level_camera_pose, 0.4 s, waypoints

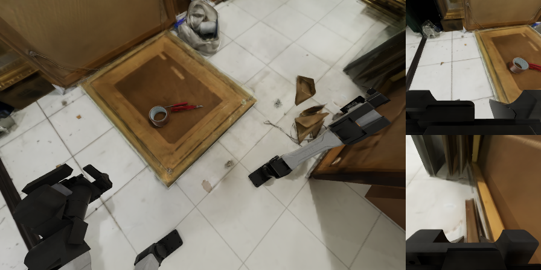R 846 755 403, 69 59 43, 57 -7 -82, 40. L -369 544 14, -42 66 63, 83 1 55, 74. Camera 780, 1 94 33, 100 -1 0
R712689351569559543557493418040 L408636253458566563583501555074

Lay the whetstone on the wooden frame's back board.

R712691350568559543557493418041
